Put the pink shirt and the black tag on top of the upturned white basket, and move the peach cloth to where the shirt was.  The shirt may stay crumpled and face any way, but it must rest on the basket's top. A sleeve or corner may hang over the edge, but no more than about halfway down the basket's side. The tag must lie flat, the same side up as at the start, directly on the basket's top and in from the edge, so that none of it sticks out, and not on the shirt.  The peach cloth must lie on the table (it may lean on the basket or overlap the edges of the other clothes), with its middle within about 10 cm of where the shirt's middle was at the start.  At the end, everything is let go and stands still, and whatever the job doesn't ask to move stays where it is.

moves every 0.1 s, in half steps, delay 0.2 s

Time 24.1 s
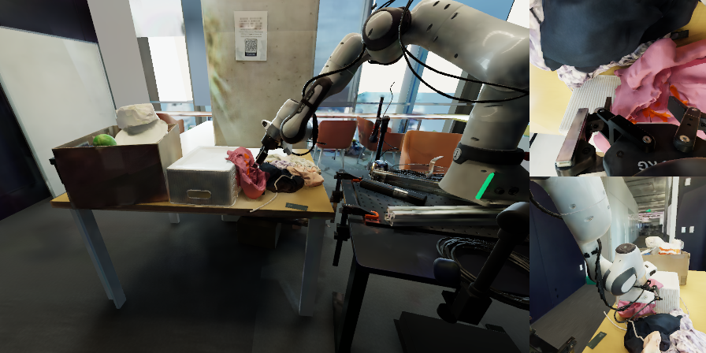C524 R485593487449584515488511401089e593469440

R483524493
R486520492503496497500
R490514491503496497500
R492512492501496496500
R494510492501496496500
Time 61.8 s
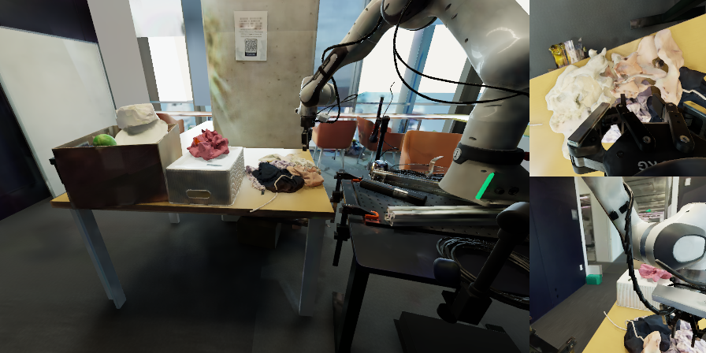C524 R553582518501600498462499408048e609447441

R488512536
R488510536
R488510536
R487508534
R488504530
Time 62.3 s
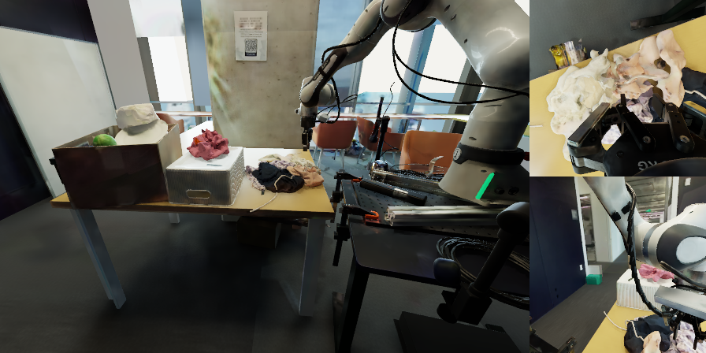C524 R554583519502600498462499408048e608448442

R488498522
R491494512
R495492503
R499494498
R501496496
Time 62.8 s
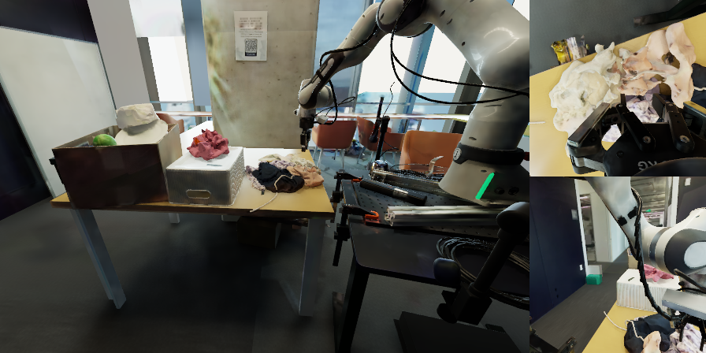C524 R552584523501600499463500407048e608451444

R502496494
R503496495
R503496495
R503496495
R503496495
R503496495
R503496495
R503496495
R509506482500516500490
R513514468500530500490
R513520458502544499493
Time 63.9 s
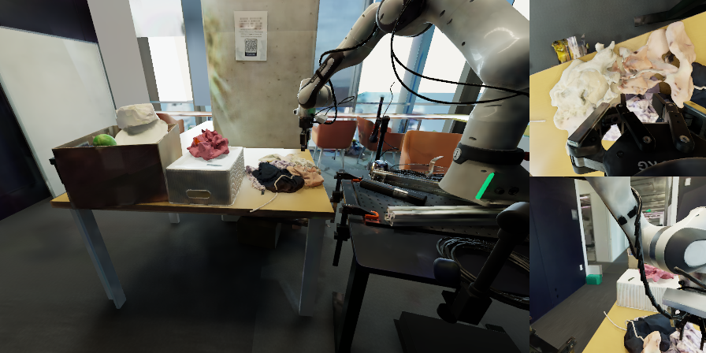C524 R552584523501600499462499407045e607451443

R512524454504550499500
R510524453506554502500
R512524454506554502500
R514524456506556502500
R516524457506556502500
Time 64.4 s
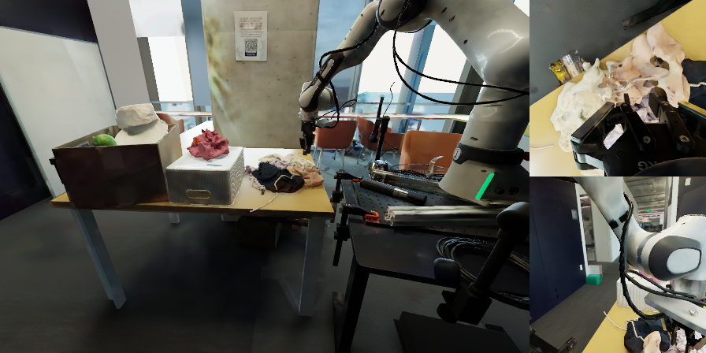C524 R555589514502600497438499422037e605449440

R514522456506556502500
R514522456506556502500
R512522456506556502500
R512522456506556502500
R512524456506554502500
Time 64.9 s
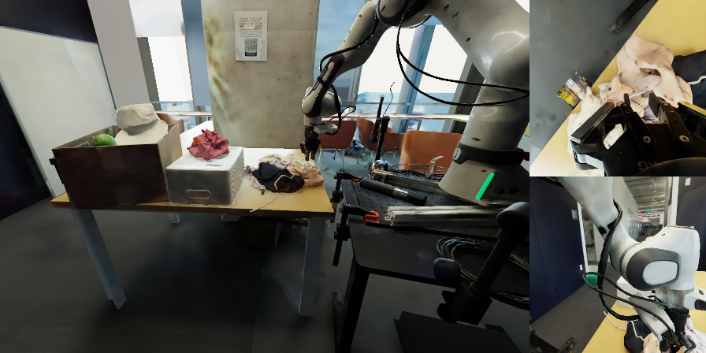C524 R558593506502600498415500447037e602447436

R512524456506554502500
R512526456506554502500
R512526456506554502500
R509532467506542502500
R506534479506530502500
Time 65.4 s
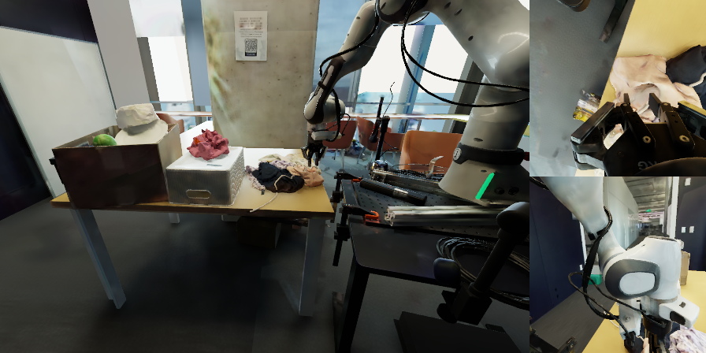C524 R560599497501600498403501477037e599446433

R501534490504520501500
R498536499504516501500
R495538503504512501500
R493538504506510502500
R491538504506508502500
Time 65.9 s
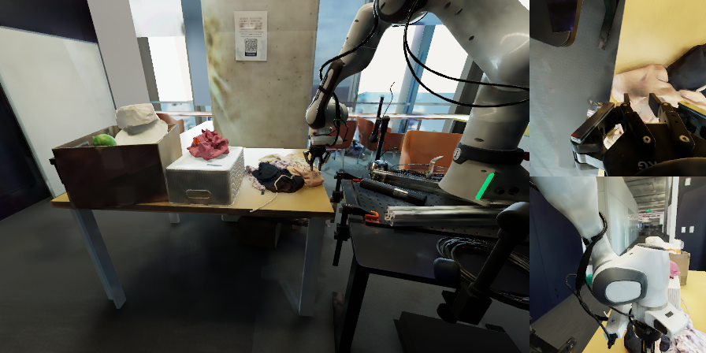C524 R563602492501600498400501490037e598447431

R489538503506508502500
R487538503504508501500
R484532504504506501500
R484526506503506503500
R483524508503504503500
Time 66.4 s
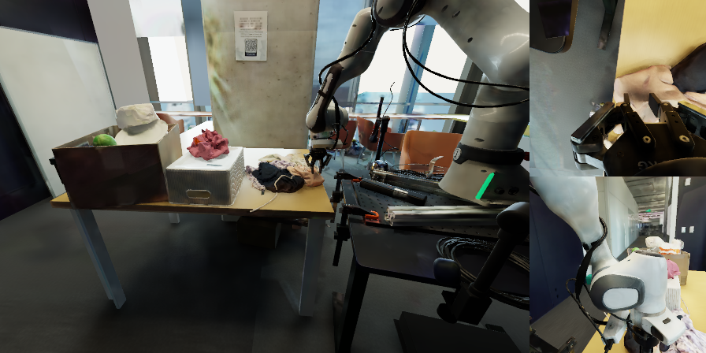C524 R563605492502600498400502493037e597449432

R483524508503504503500
R483524508
R483524508
R486524507
R488522505
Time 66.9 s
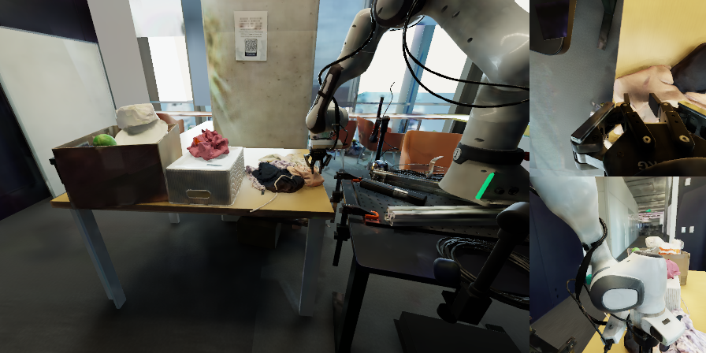C524 R563605492501600499400501494037e596449432

R492520506
R494518507
R495518505
R495518505
R495518505
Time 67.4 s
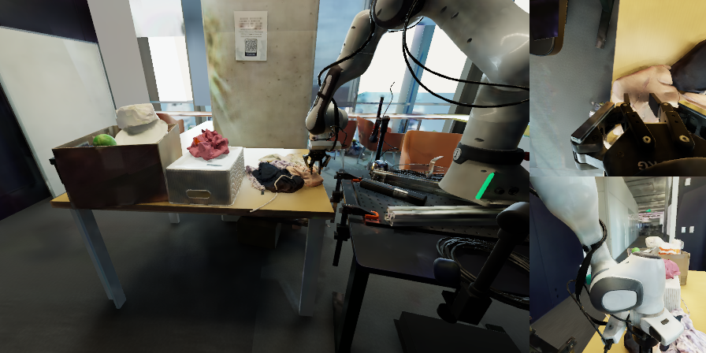C524 R562606492501600500400501495037e596450432

R495516505
R495516505
R497516505
R497516505
R497516505
R497516505
R497516505
R497516505500500500462
R497514505500500500462
R497512505500500500466
R507512504501500498477
R512512503501500498487
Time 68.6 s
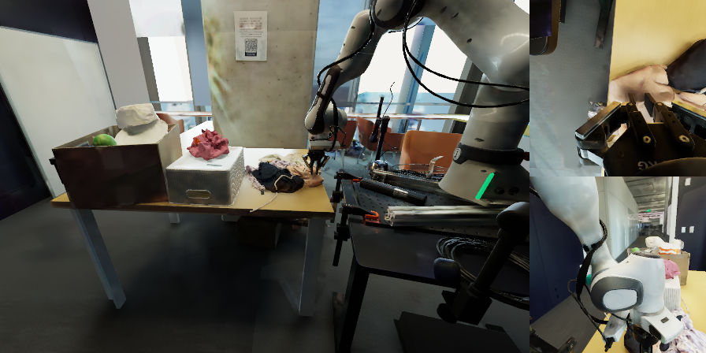C524 R560606492500600500400500495013e596450432

R514510504501500498490
R514510504501500498490
R514510504501500498490
R514510504
R514510504
R514510504
R514510504
R514510504
R514510504
R514510504
R512510503
R514510504
R514510504
R512510503
R512510503
R514510502
R514510502
R512510501
R512510501
R514510502
R512510501
R512510501
R512510501
R514510502
R512510501
R512510501
R512510501
R512510501
R512510501
R512510501
R512510501
R512510501
R512464501
R512420501
R505376497499496498490
R500338485499490498490
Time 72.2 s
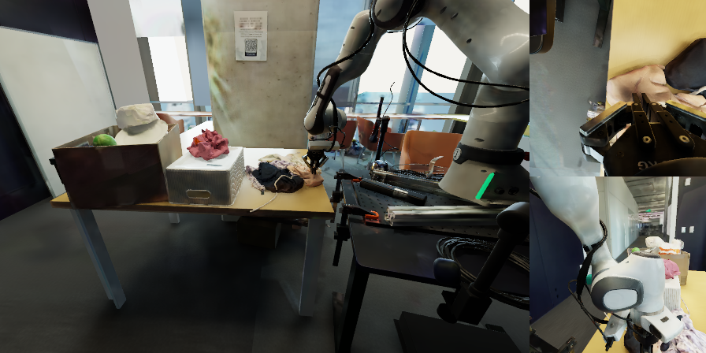C524 R560605493499600501400499495010e597448431

R502360478497490497490
R498354462497482497490
R494354453495474495490
R487346447495468495490
R479334445497464495490
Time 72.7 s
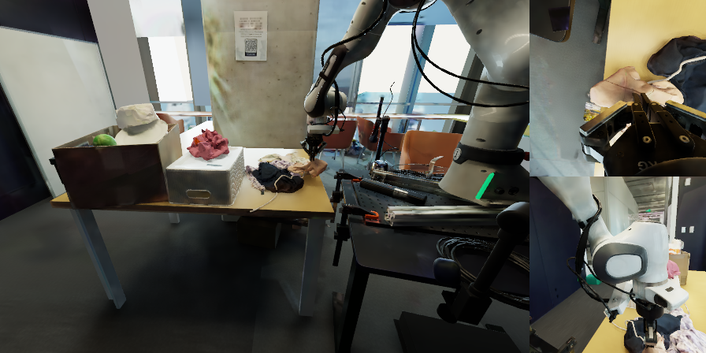C524 R556585494499600502401499488010e601437424

R468336440497460495490
R459342437497456495490
R454372438497458495490
R451398444497462495490
R447420451499464496490
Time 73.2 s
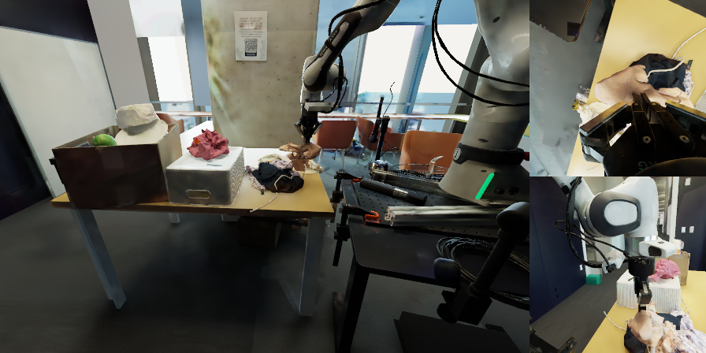C524 R544560486499600501405499468010e608426415

R441440456499466496490
R435452458499466496490
R430458461500468494490
R425466464500468494490
R422474467500468494490
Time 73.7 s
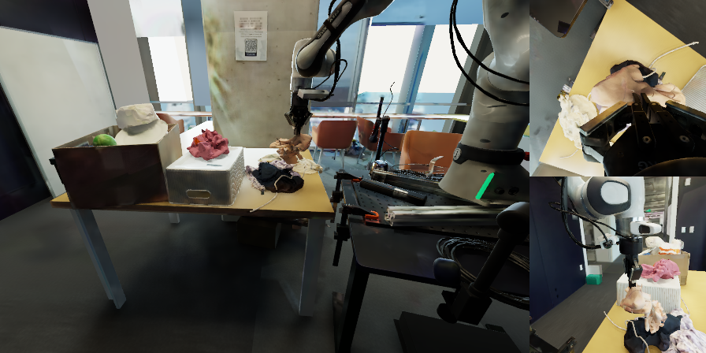C524 R530551476498600500412498452010e608424410

R421482469500470494491
R446486484502476492490
R446484484502476492491
R441482482502474492491
R433478478502474494491
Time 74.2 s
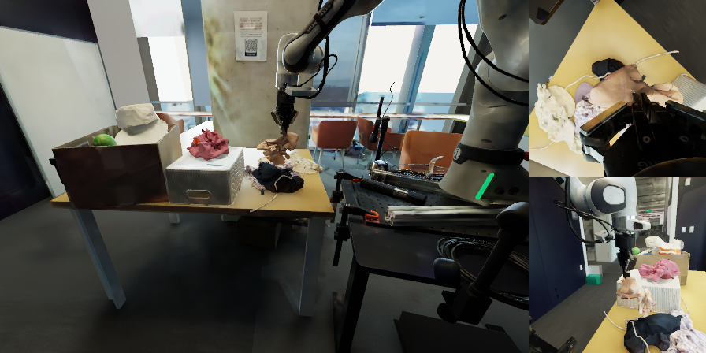C524 R516550469498600500419498441010e603427409

R446478484502478494491
R454480488502480494491
R463482492502480492491
R467480493502482492491
R470480494502482492491
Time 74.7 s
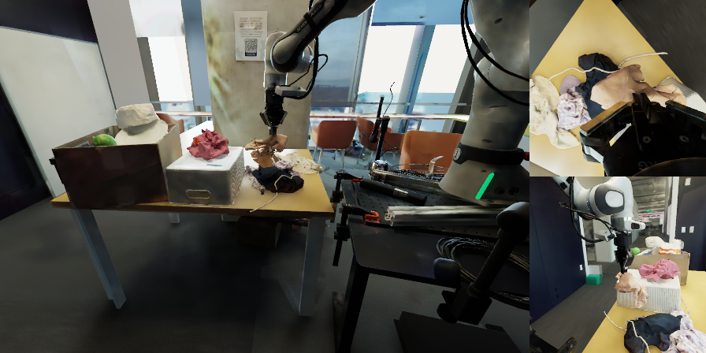C524 R504550464497600499425498434010e598431409

R476480496502484494491
R482480499503486495491
R487478501503486495491
R490478499504488493491
R490478499502488492491
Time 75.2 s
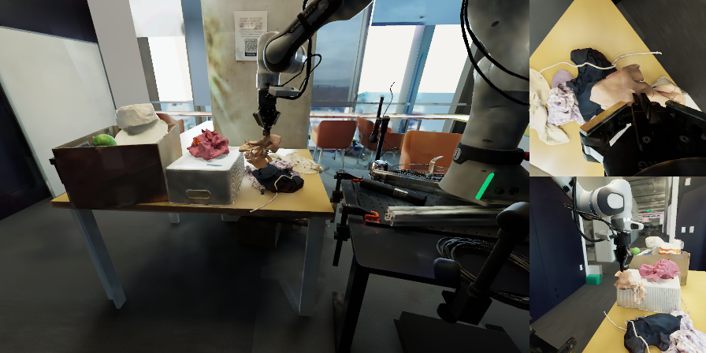C524 R498550462497600499428498430010e595434410

R490478499502488492491
R496478501502488494491
R501478504503490495491
R505478505503490495491
R507478506503492495491
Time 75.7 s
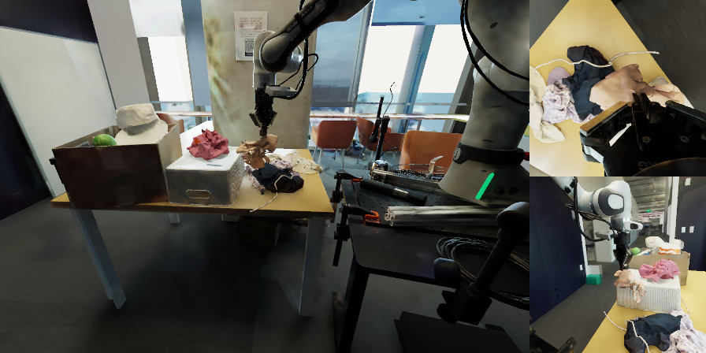C524 R496550461498600499430498429010e594435410

R507478506503492495491
R507478506503492495491
R507480504502492494491
R506484502501496496491
R506490500
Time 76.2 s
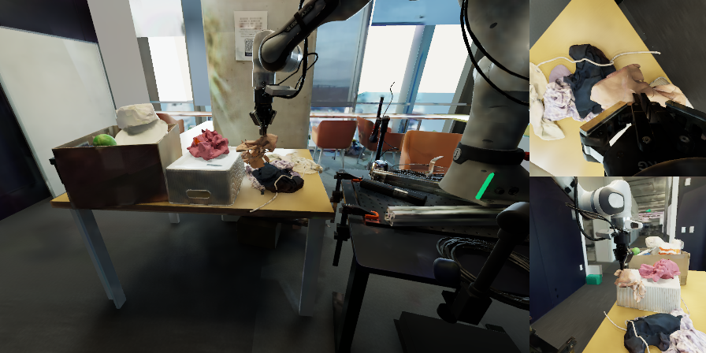C524 R496549462500600500432500427010e594435410

R504494499
R505496497
R505496497
R505496497
R505498497
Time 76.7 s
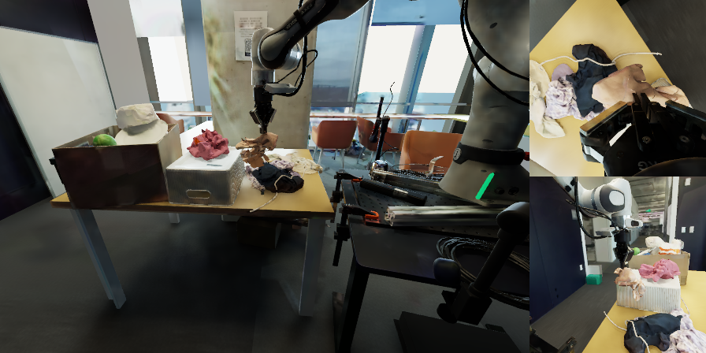C524 R496547462501600500433501426010e594435410

R505500497
R505502497
R505502497
R504502499
hold
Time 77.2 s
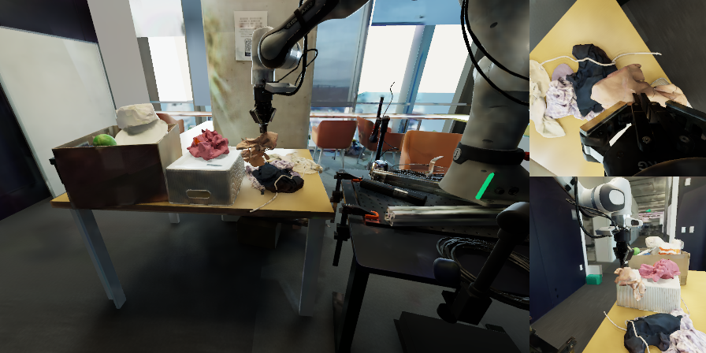C524 R496547462501600500433501426010e594435409

hold
hold
hold
hold
hold
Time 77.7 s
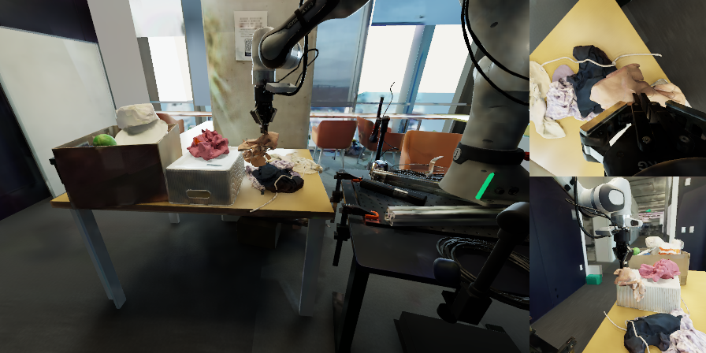C524 R497547462501600500433501426010e594435409

hold
hold
hold
hold
hold
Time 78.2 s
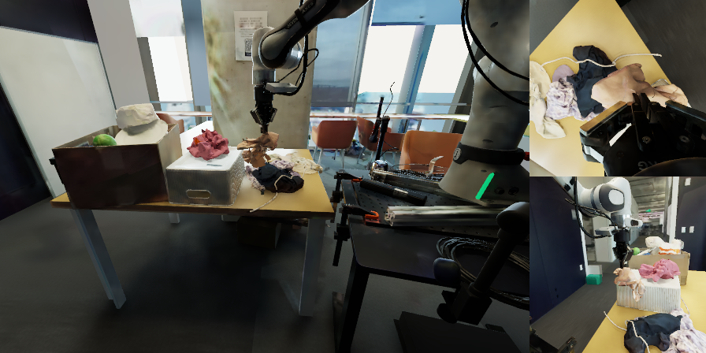C524 R497547462501600500433501426010e594435409

hold
hold
hold
hold
hold
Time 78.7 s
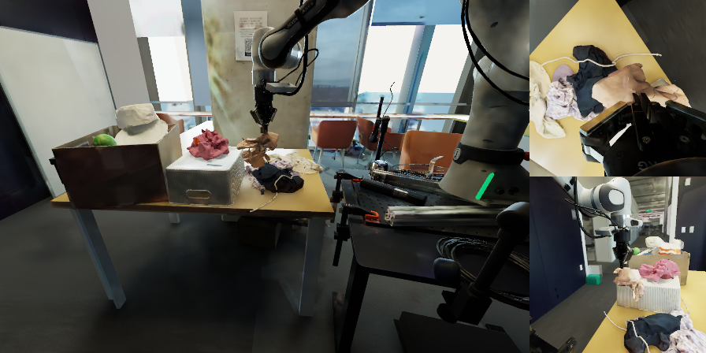C524 R497547462501600500433501426010e594435409

hold
hold
hold
hold
hold
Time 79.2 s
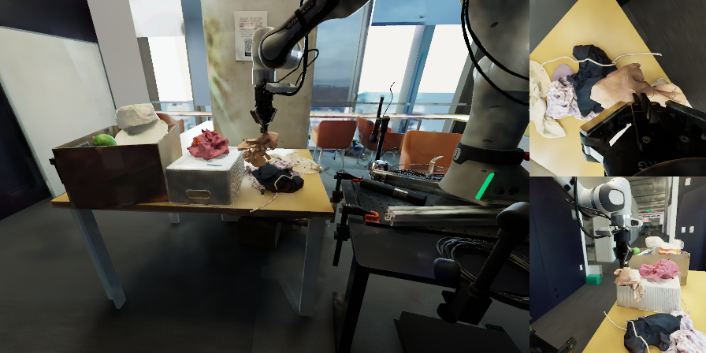C524 R497547462501600500433501426010e594435409

hold
hold
hold
hold
hold
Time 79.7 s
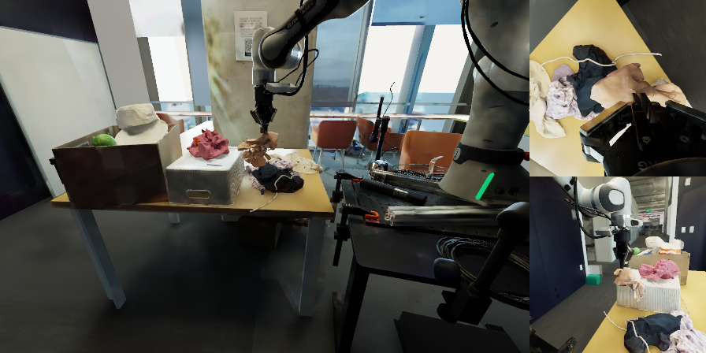C524 R497547462501600500433501426010e594435409

hold
hold
hold
hold
hold
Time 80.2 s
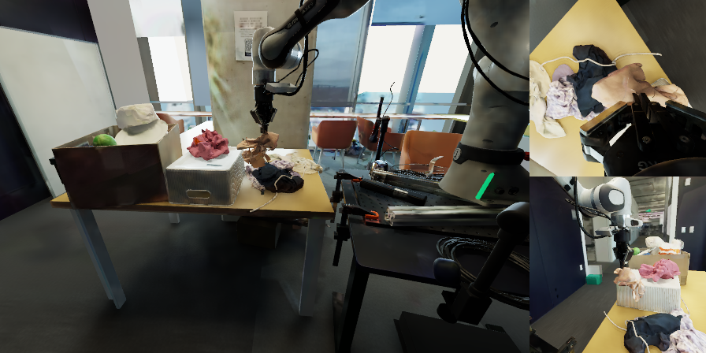C524 R497547462501600500433501426010e594435409

hold
hold
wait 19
R497530503
R494560507
R494586509
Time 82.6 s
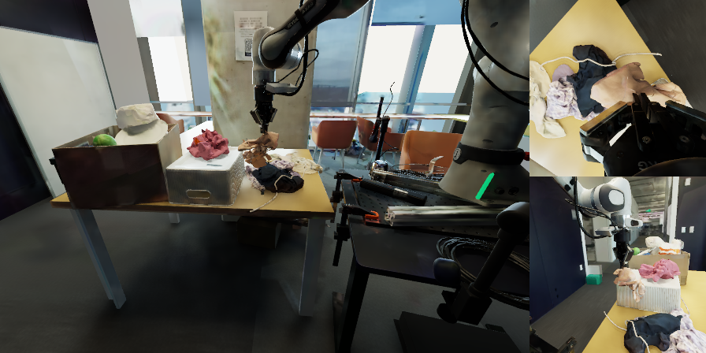C524 R497548462500600500433501426010e593436410

R496574509
R496576507
R494576509
R494582509
R492564508
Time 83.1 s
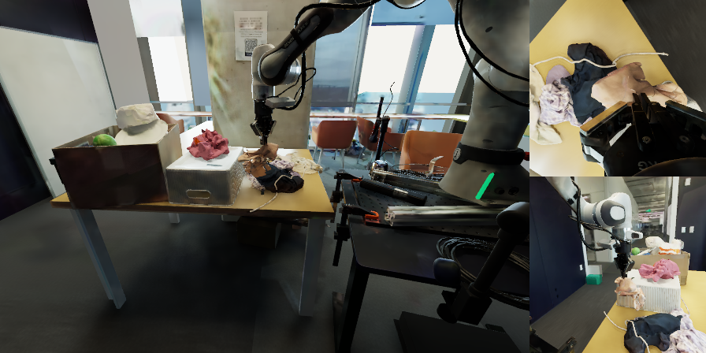C524 R497562463501600501433502426010e589441411

R492570506
R490574506
R490580508
R490566506
R488562505
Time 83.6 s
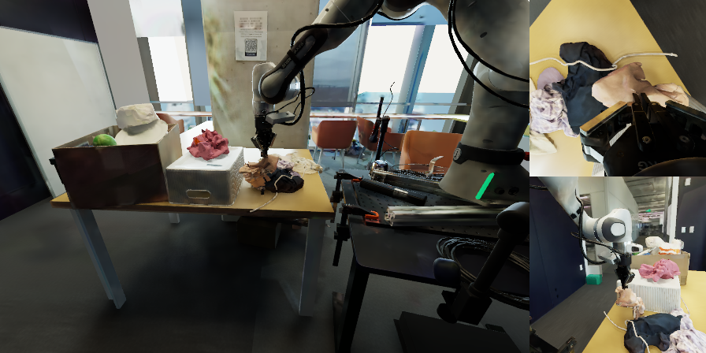C524 R497575463502600502433502426010e586447413

R488552505
R486546505
R488540505
R488536505
R488530505
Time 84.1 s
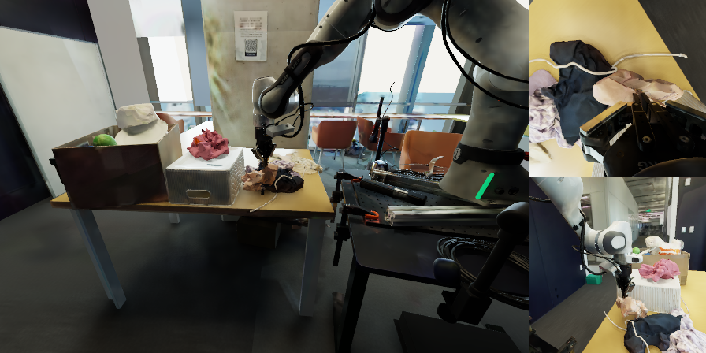C524 R497586463502600502433503426010e582454414

R489526503
R489522503
R489522503
R489522503
R489518503
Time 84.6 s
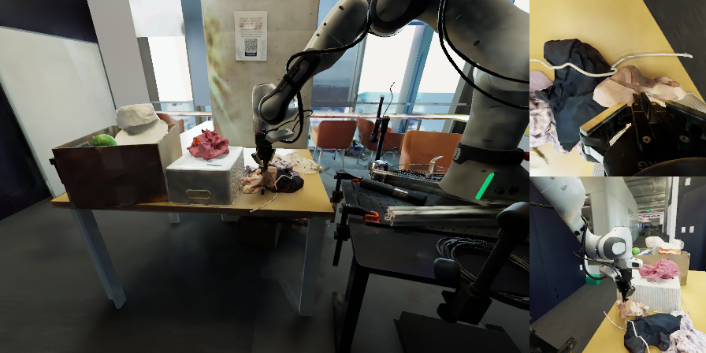C524 R497591463502600502433503426010e581457415

R489512503495500503491
R489506501495500503491
R489504501495500503491
R489502501495500503491
R489502501495500503491
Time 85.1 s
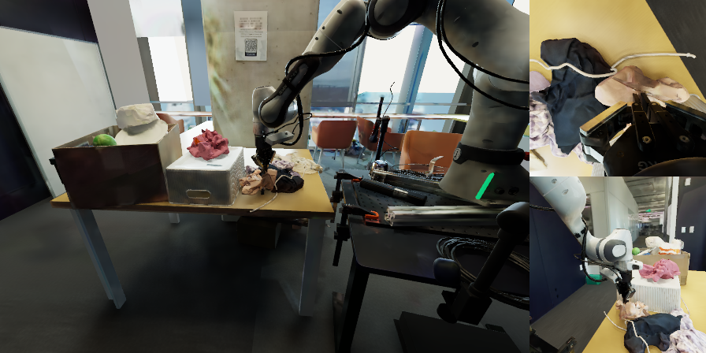C524 R497593464502600502433503426010e580458415

R491504502
R494502500
R494502500
R494500498
R497500497
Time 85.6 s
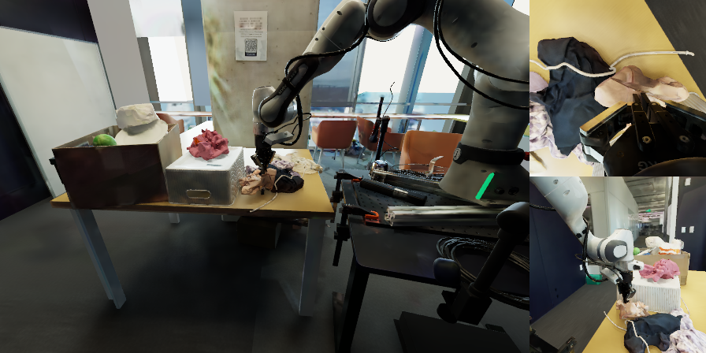C524 R496593464501600501432501427010e580459416

hold
hold
hold
hold
hold
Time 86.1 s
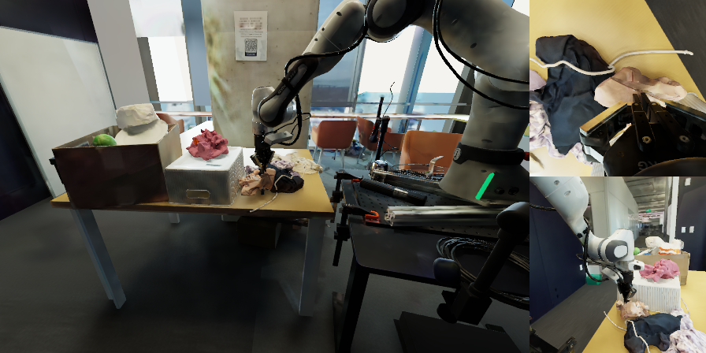C524 R496593464500600500432501426010e580459417

hold
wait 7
R502500501500500500535
R502500501500500500535
R502500501500500500534
R502500501500500500524
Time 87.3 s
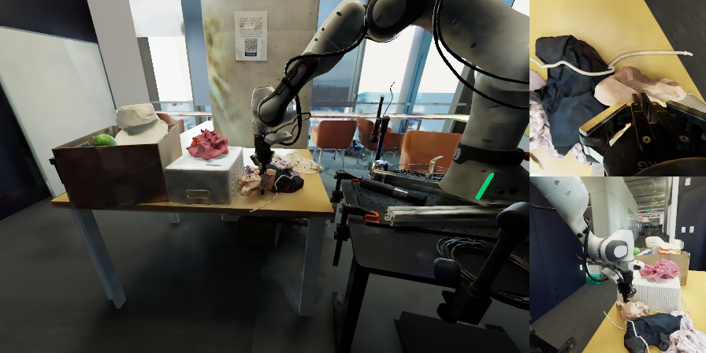C524 R496593464501600500433500426021e580459417

R503500503500500500514
hold
hold
hold
hold
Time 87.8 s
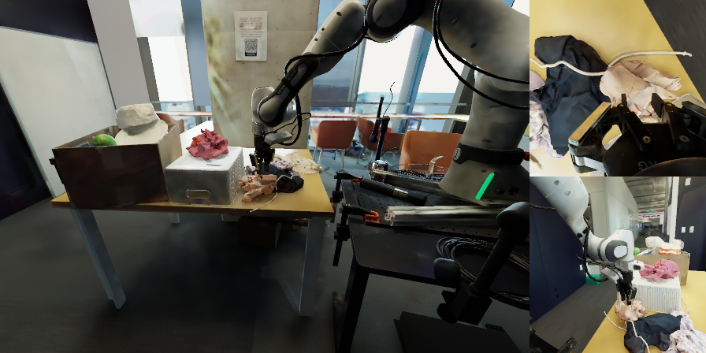C524 R496593464500600500433500426045e580459417

hold
hold
hold
hold
hold
hold
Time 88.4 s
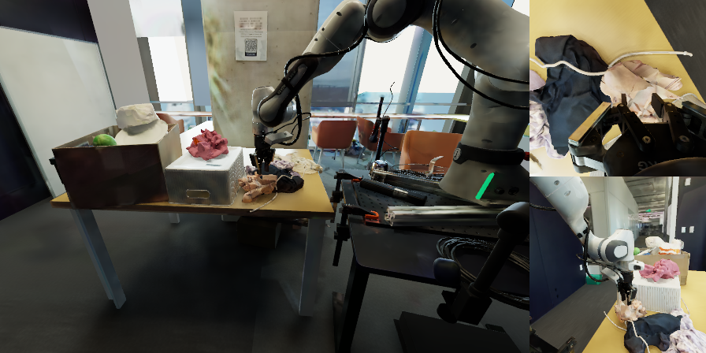C524 R496593464500600500433500426045e581458417

R502462499
R503424497
R507388498
R516362496
R529352493
R537352493
R543358493
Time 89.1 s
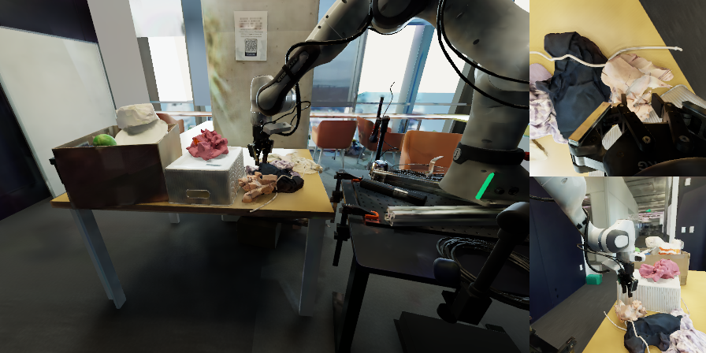C524 R493578465499600500433499426045e584452415

R547364494
R543404493
R537442491
R531476492
R527494493
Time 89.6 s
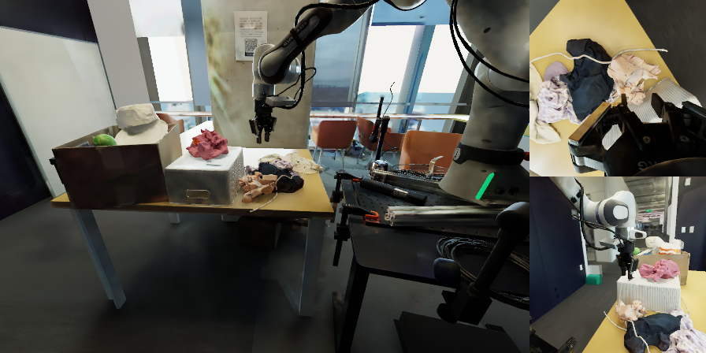C524 R496556465498600499433498426045e591440413

R522498495
R517494498
R510490501
R506488502
R504492501
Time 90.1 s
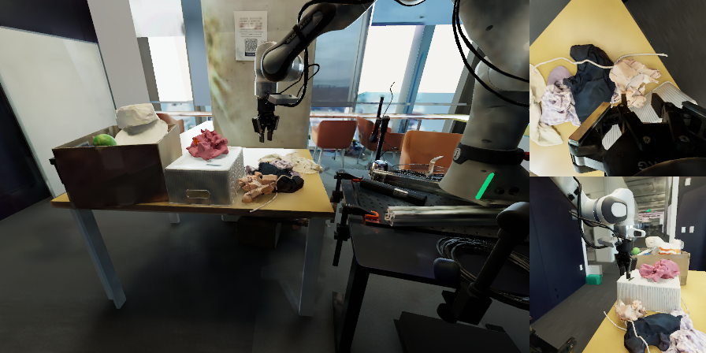C524 R499557464500600499433499426045e592438412

hold
hold
R498504499
R496504501
R496502501
